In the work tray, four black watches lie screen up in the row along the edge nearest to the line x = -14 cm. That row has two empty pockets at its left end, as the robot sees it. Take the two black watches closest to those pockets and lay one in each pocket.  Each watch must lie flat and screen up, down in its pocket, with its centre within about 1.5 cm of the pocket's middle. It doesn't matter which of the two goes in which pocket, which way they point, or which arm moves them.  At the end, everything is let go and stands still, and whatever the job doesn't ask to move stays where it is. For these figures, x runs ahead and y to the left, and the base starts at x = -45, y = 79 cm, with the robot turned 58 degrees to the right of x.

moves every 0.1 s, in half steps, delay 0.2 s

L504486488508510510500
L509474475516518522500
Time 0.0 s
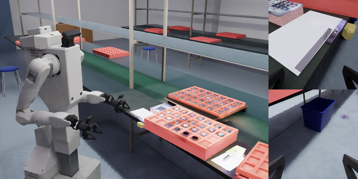C520 R442729641588533464462500407089e297723706 L488734753586536465463499407089e340723810 E500540

L518456471520522522500
L524446468518522518500
L519454468512516514500
L520458470508510508500
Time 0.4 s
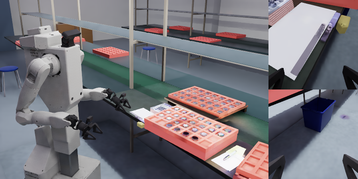C520 R442729641588533464462500407089e297723706 L489731751577551461454502411090e348725813 E500540

L517462469505508507500
L512468467508510510500e688444680
L517464473515510511500e714426682
L521458467516512513500e740410671
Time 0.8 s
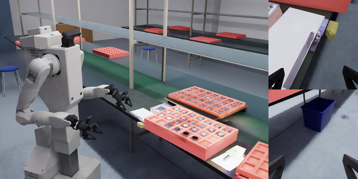C520 R442729641588533464462500407089e297723706 L491724743569558456446501416090e367727822 E500540

L519456462520514516500e750400654
L521458461520514518500e753390633
L525456466523514519500e751382614
L528456469525512518500e745378593
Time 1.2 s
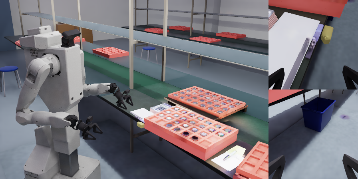C520 R442729641588533464462500407089e297723706 L493720738566560454443500418090e385722836 E500540

L530458472525512518500e732376572
L532458474527512517500e718376554
L535458475526512515500e704378536
L536458472524512516500e689380523
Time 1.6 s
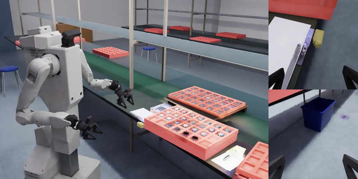C520 R442729641588533464462500407089e297723706 L493715731559566453437500422090e407713845 E500540

L538458471524510516500e680380512
L540458470522510517500e672380502
L541458468521510515500e664380494
L542456465521512515500e657378487
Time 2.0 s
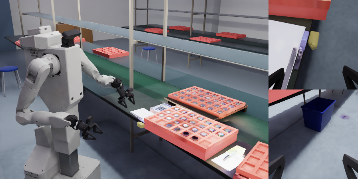C520 R442729641588533464462500407089e297723706 L495712727552572454433500426090e425704847 E500540

L543456463521512515500e652378480
L544456460520512516500e648374475
L543458458520512516500e644372470
L545458457520512516500e640368466
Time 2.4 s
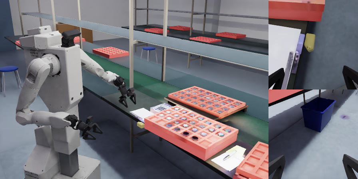C520 R442729641588533464462500407089e297723706 L496709722546577455429500429090e438695846 E500540

L546458455520512516500e635364461
L547458452520512516500e633360455
L549458451520512518500e630354452
L548460450520512518500e626348448
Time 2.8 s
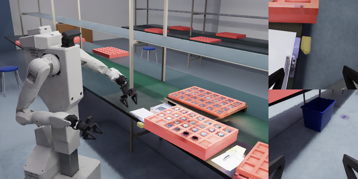C520 R442729641588533464462500407089e297723706 L498708717539581456426500433090e449687843 E500540

L552460448519510514500e616358445
L551462446515508511500e606366443
L549464456512506508500e591374453
L546464455510504504500e582384453
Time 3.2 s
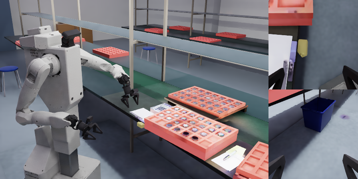C520 R442729641588533464462500407089e297723706 L499706713534584458423499436090e458679840 E500540

L545468457508502503500e573392457
L542470461e561402459
L534472468e552412468
L529474471e542422472
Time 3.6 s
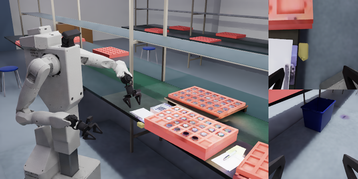C520 R442729641588533464462500407089e297723706 L503705709530587462422499438090e467667836 E500540

L527478476e534434477
L523480477e528446478
L519480479
L511486485
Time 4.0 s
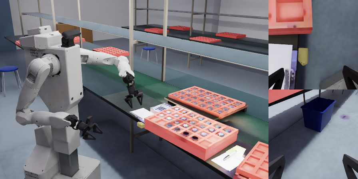C520 R442729641588533464462500407089e297723706 L506704705529588463422500438090e473657832 E500540

L503496492e510476494
Le507478497
L506492500
L509488496
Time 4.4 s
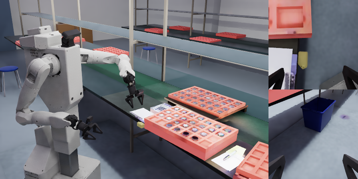C520 R442729641588533464462500407089e297723706 L507703703529588463422499438090e475652830 E500540

L506494500
hold
hold
hold
